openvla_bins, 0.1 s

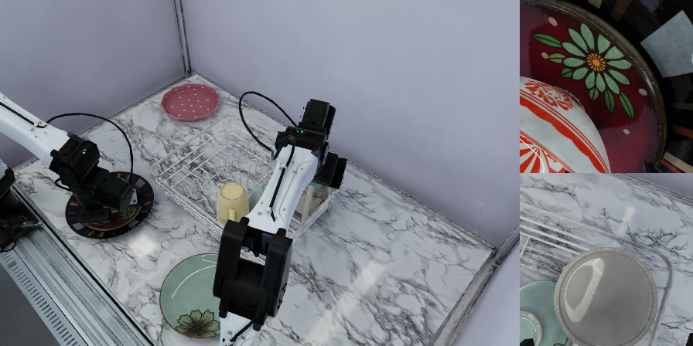R 122 -5 930, 19 17 97, 94 26 -23, 93. L -394 102 1011, -12 47 87, 20 87 -44, 41. Camera 865, 0 -68 -73

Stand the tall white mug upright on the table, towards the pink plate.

128 128 128 128 128 128 255 128 128 128 128 128 129 114
